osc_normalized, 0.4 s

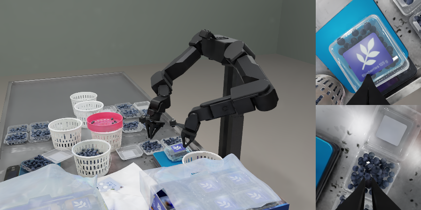R 468 142 90, 28 13 -95, 45 -89 1, 10. L 357 330 106, 21 -15 -97, -62 -78 -1, 0. Camera 997 1681 858, -33 -88 -34, -94 35 0

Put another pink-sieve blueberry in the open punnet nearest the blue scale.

[-0.001, 0.001, 0.000, 0.000, 0.000, 0.000, 0.78, -0.001, 0.010, -0.055, 0.001, 0.003, 0.002, 1.00]
